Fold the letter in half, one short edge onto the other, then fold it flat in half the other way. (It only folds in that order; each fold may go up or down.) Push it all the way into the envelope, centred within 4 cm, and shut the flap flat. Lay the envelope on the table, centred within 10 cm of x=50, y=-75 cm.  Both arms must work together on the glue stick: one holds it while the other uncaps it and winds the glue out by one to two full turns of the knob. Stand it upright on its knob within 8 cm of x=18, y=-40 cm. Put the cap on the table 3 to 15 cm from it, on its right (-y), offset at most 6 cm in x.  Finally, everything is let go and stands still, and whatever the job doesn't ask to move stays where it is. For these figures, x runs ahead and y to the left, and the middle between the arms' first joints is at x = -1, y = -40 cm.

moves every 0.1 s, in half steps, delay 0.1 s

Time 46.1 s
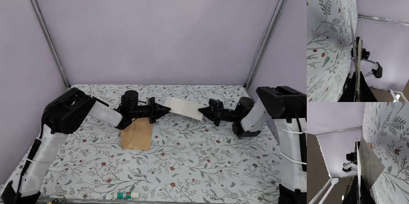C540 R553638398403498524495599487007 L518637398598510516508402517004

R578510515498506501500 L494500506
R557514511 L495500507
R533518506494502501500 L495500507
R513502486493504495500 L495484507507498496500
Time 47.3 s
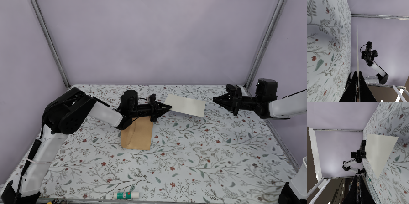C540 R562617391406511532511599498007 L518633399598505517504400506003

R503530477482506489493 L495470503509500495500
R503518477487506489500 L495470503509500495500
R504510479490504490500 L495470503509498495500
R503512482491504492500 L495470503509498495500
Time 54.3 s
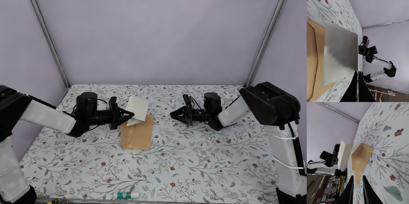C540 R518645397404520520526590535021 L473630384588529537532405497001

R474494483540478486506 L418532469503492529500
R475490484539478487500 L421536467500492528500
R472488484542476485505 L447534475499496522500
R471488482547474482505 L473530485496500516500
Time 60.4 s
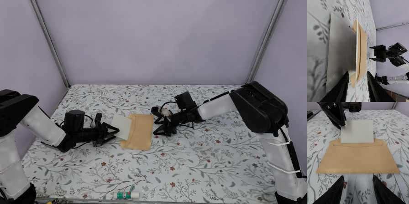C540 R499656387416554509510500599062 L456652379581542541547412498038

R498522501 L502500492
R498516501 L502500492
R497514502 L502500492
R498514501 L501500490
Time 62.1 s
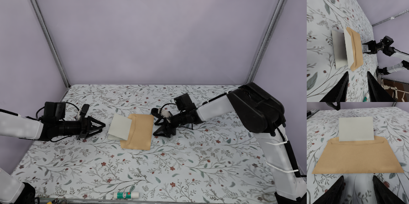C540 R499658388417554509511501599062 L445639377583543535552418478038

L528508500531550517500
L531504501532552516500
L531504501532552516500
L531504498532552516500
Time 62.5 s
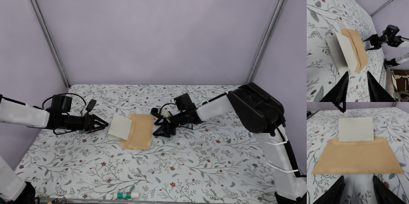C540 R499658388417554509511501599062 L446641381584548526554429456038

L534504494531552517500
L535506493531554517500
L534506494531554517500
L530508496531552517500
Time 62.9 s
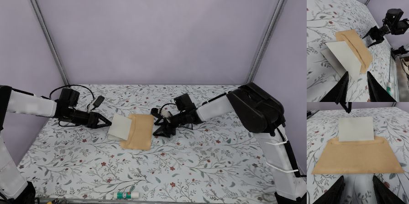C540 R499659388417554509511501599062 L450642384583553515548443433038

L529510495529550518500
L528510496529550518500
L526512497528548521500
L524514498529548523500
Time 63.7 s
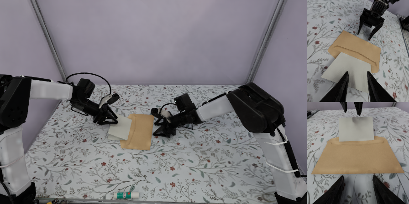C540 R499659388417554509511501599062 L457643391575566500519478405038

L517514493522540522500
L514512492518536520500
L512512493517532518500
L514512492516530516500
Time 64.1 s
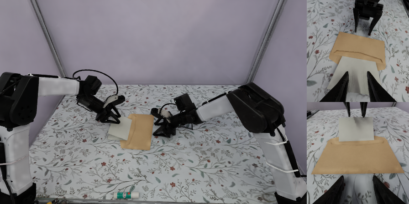C540 R499659388417554509511501599062 L459645393569572497504492400038

L515510494514530517500
L514508492510524513500
L510506490503516510500
L504506484499510505500
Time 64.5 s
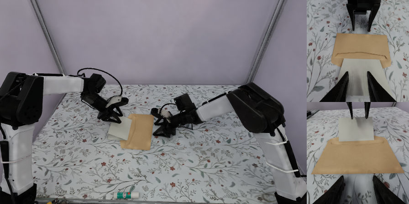C540 R499659388417554509511501599062 L460646394565576496493501400038

L504504484496506505500
L507502484495504503500
L508502486495504503500
L508502486494502501500
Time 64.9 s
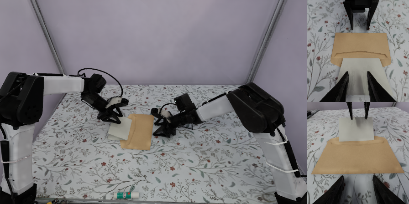C540 R499659388417554509511501599062 L460646394564577495492501400038

L508502486494502501500
L508502486494502501500
L508502486494502501500
L508502486494502501500
L508502486494502501500
L508500486494502501500
L508500486494502501500
L507500489
L505500493
L504500495
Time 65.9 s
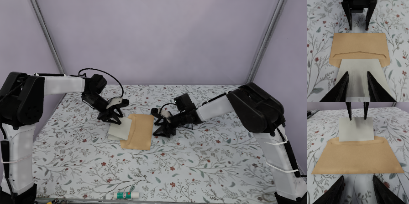C540 R499659388417554509511501599062 L460646393563577494491500400038

L505500497
hold
hold
hold
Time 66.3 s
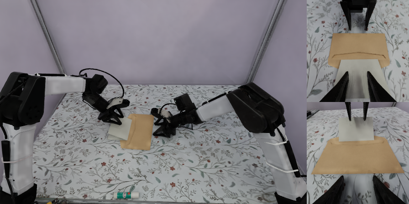C540 R499659388417554509511501599062 L461646392563577493490499400038

hold
R497502499 L492522498
R493502500 L484546493
R489500502 L481564490
R485500502 L481576488
R490500503 L485570495
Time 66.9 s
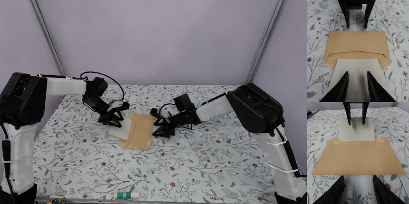C540 R498658387416554508510501599062 L460652390562578491490496401038

R495502503 L489558502
L489538504
L489524504
L490514503
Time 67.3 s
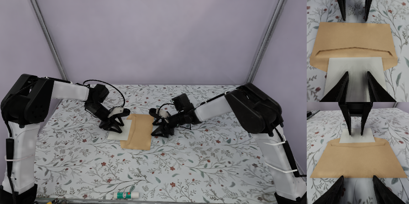C540 R497659387416554508510501599062 L460658390563578491490497401038

L488512500
L487494498
L487474498
L486456496
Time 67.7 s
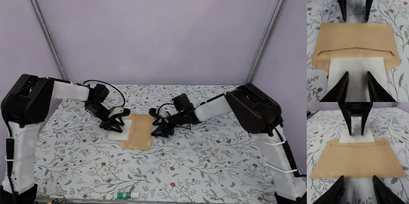C540 R497659388416554508511501599062 L460658391563577492490498401038

L488438500
L461438508504500486500
L433442515506500474500
L426452515505500469500
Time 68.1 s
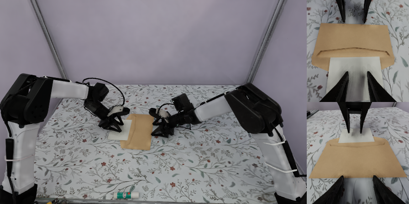C540 R497659388417554509511501599062 L457655391564576490490496401038

L418466510503500466500
L425480497501504462500
L449486488500506468500
L462512485498506476500
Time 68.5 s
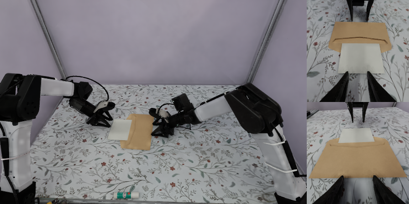C540 R497659388417554509511501599062 L444652395573568493492499400038

L474536483497506483500
L487546482497506486500
L493548483496504489500
L493532488498500489500
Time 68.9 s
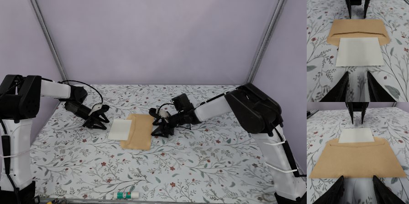C540 R497659388417554509511501599062 L441658394575565490489498401038

L494516490499498491500
L509508488500498493500
L522508485499498494500
L535506485
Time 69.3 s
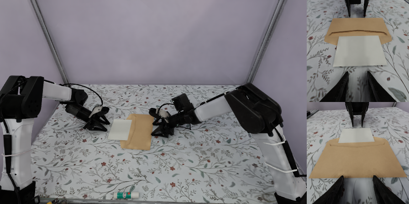C540 R497659388417554509511501599062 L442659394577563491489500401038

L541506483
L548506479
L550506478
L545506481496498505500
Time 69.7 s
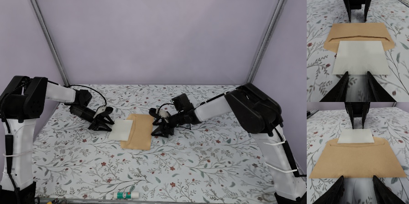C540 R497659388417554509511501599062 L449659394579560491488500401038

L541506483497496506500
L539506484497496506500
L538504485497494506500
L538504485497494506500
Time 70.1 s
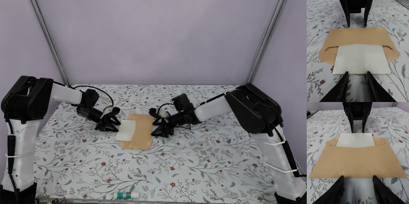C540 R497659388417554509511501599062 L457659393579560490488500401038

L539504484499496505500
L549504481
L560506480
R498500497 L568506475
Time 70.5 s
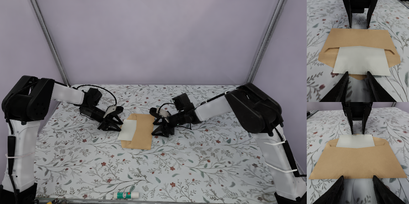C540 R498659388416554509512501599062 L461659394579561492491499400038

R497500495 L566508471
R497500495 L545508486
L534508494498492504500
L516508500499492503500
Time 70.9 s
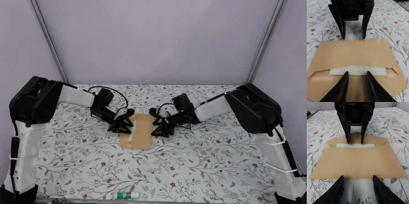C540 R497659388416554508511501599062 L472658389578562489487499401038

L507508500499494503500
L503508498
L502508496
L498486497
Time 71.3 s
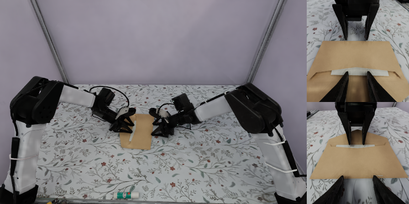C540 R497659388416554508511501599062 L473658390578562490489497401038

L492466498
L481442499503498505500
L473424502504498507500
L473418506506498506500
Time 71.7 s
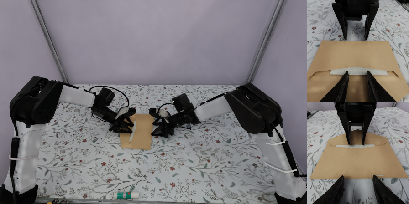C540 R497659388417554508511501599062 L471657388576564488490493401038

L472416511511500507480
L466428513509500508480
L459440509508500509487
L459446509508500509500
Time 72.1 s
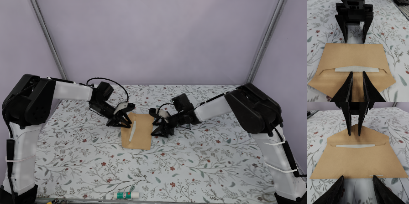C540 R497659388417554508511501599062 L470650389574567488489494401019

L462450510508498507500
L467448510510500506500
L469448511510500506500
L470446512512500505500
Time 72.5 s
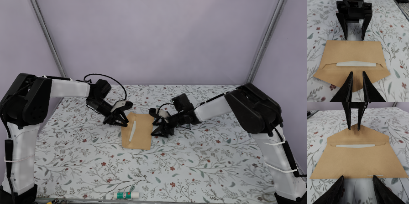C540 R497659388417554508511501599062 L467648389571570488489494401019

L470448512512498505500
L474452510511498503500
L479456512510498501500
L482458513511498498500
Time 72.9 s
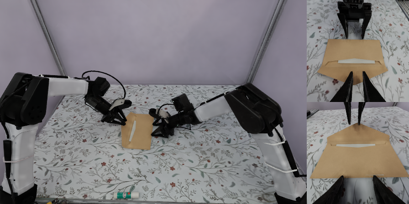C540 R497659387417555508511502599062 L465646389569572488489494401019

L485460513511498498500
L484462512511498498500
L484462512510498497500
L486462512510498497500
L486462512511498496500
L486462512511500496500
L486462512511500496500
L486462512510498497500
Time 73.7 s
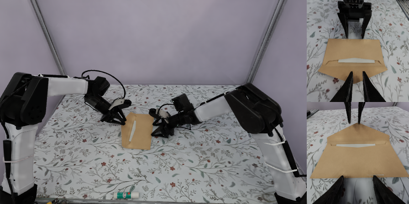C540 R497659387417555508511502599062 L465646389568572488489494401019

L486462512510498497500
L486462512510498497500
L486462512510498497500
L486462512510498497500
L486462512510498497500
L486462512510498497500
L488464511510498497500
L493472508508500498500
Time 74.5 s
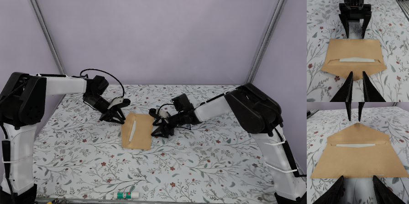C540 R497659387417555508511502599062 L463643391569572490490497401019

L499488503
hold
L501506497
L501506497
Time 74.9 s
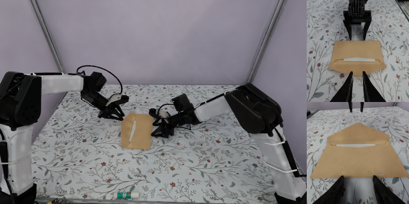C540 R497659387417555508511502599062 L463641391570571492490499401019

L502506499
L502506499
L502506499
L502506499
L502506499
L472510504500500500488
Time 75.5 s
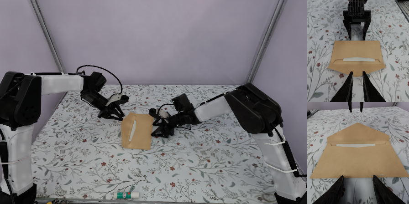C540 R497659387417555508511502599062 L463641391570571492490499401019

L441512511500500500488
L432512514500498500494
L447542508497500499496
L475568496
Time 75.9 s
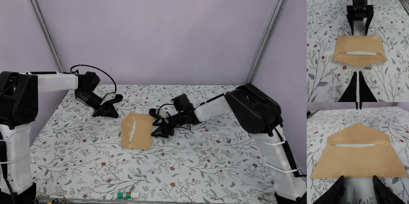C540 R497659387417555508511502599062 L453641395569572496493501400000

L501596486495506499500
L507626480490504499500
L512612481490504499500
L512584484492504498500
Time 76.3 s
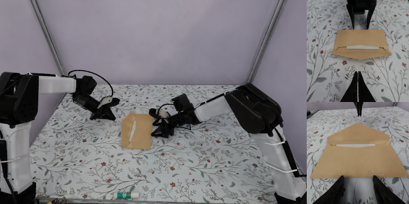C540 R497659388417555508511502599062 L452650394569572494492500400000

L531548487495504499500
L550532483
L566530478493502500500
L576526475491502501500
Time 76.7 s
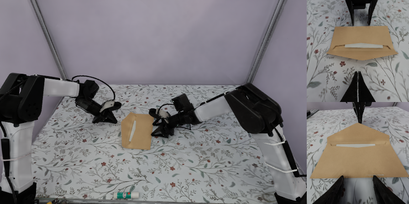C540 R497659388417555508511502599062 L456652394570572495490502401000

L570518478491500501500
L560512484491496501500
L552508491492496502500
L551504496494496501500
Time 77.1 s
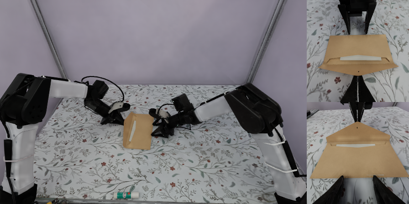C540 R497659388417555508511502599062 L465651391570571492489500401000

R505470501 L550502499
R508440502 L549504497
R509434499 L538510494
R506416499496502500500 L526516497
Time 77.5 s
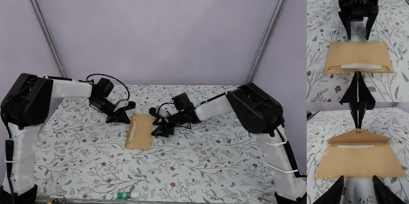C540 R497654387416554509511501599062 L471649391570571492489500401000

R508412502491506501500 L518518499
R508436502490506499500 L513518502
R499448505479516500500 L513518502
R491462508470526501500 L512520500
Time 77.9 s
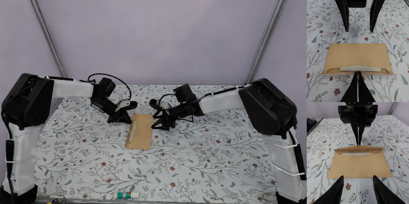C540 R497643387416553509513502599062 L471648391570571492490499400000

R484478509463534500500 L496494500
R483480510463536500500 L480470502
R479480507468532500500 L475456501
R473476506469532502494 L470448476500500512514
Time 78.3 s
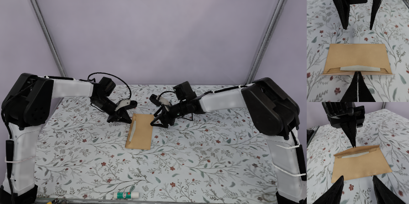C540 R497643388418556513528518594062 L470646391569572492490498401000

R473474509469534502494 L468446449500498521507
R478478510473530502500 L478460441501500522506
R478480510473530502500 L486490420498500529500
R480482509473530502500 L497526403493498536505
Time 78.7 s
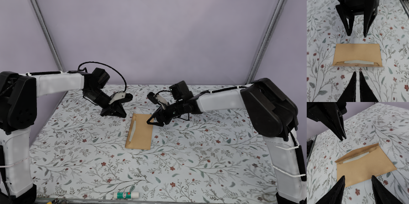C540 R494641388420557517540530587057 L466633388565576498492505400005

R479484507473530502500 L502552395487498542505
R476486507473530502500 L501550393489494545509
R476488507470532501500 L499540402494492545506
R477488508473530502500 L492538410497490543500
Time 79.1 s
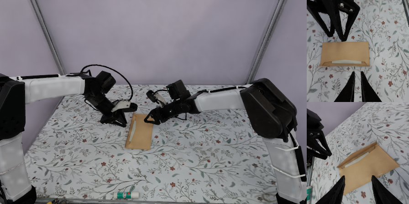C540 R491640388422559520550540577057 L468637373551586495489501401015

R478492510470532501494 L493536407497490543505
R480498509469532499494 L490540406496488546505
R479504507469532499500 L489542412496488546500
R478510506469532499500 L487542408497488548506
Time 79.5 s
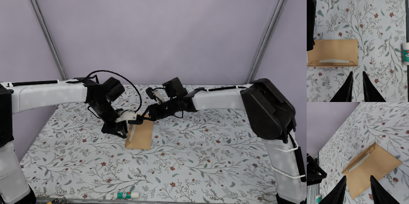C540 R489636390424560524559549564051 L470638360535594497489500401019

R480518505467532498500 L484540408497488548506
R481522506467530496500 L482538411499486547500
R481526506467532496500 L481536407499486547506
R481532506465532495500 L479536406500486548506
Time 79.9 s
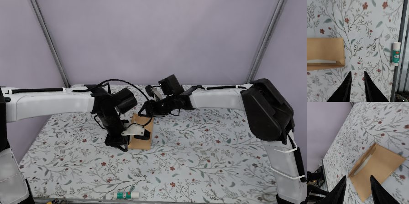C540 R486633390426561527565557550051 L472640347518598498490499400027

R483538503465530495500 L478532413502486547500
R481538504465530495494 L480532412503486549506
R483536503465532495494 L484532415503486549505
R484534504467532494500 L487532422505488548500
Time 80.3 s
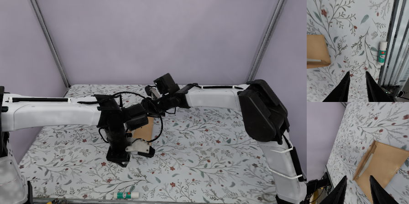C540 R483634390429564527570563533046 L473640333502600499492499400035

R485532502469528495500 L485536430504488546506
R488534502471526494500 L481532442503488542506
R489536502475522493500 L480528454505488536500
R492538502477518492500 L482526460506490534500
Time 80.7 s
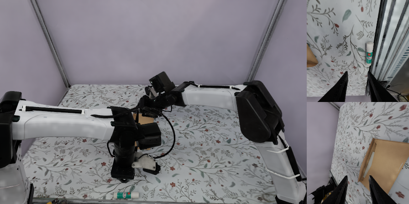C540 R481633391431567528572567518045 L473642322487599499494498400041

R493538500482516492500 L483524466505492529500
R493536500484512493500 L484526472504494528500
R493536500487512494500 L483526478503496526500
R493534500489508493500 L483524482504496523500
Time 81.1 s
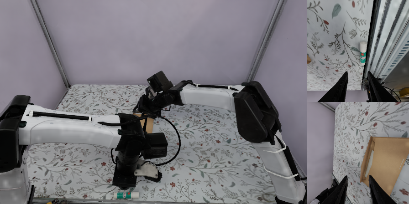C540 R480634391433569528573567510045 L474642318481598499497498400041

R488532502483516494500 L483524487505498520500
R483530503475522493500 L483522491504498519500
R481530504474526494500 L485522497503498517500
R487536498477520492500 L486524499504498516500
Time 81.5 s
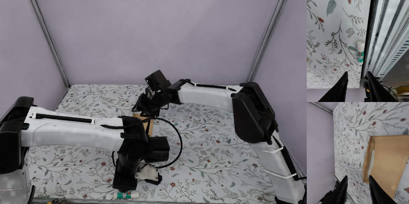C540 R478632392434570528573569501045 L473642316478598499498498400041

R497542495483514491500 L486524499504500516500
R501544497488508491500 L486524496504500516500
R500540500491506492500 L486524499503500517500
R500538500493504492500 L486524496502500515500
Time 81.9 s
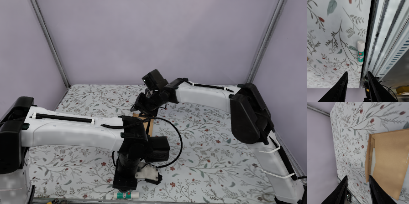C540 R478633391436571527573568494045 L473642317478598499498498400041

R498536501493504492500 L487524498503500514500
R498534501496502493500 L486524496503500514500
R498534501496502493500 L487524498503500514500
R497534502496502493500 L487524498503500514500
R497534502496502493500 L487524498503500514500
R497534502496502493500 L487524498503500514500
R498532504496502493500 L487524498503500514500
